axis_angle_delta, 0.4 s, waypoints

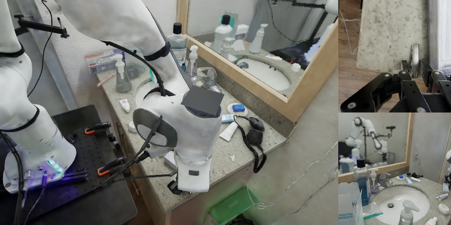R 345 -332 20, 1 1 -100, 98 17 1, 24. Camera 164 -511 570, 38 61 -69, 87 -50 3

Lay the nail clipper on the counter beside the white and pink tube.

position: 0.3 -0.4 -0.3; rotation: -0.58 0.80 0.16 0.5; gripper: 2.4
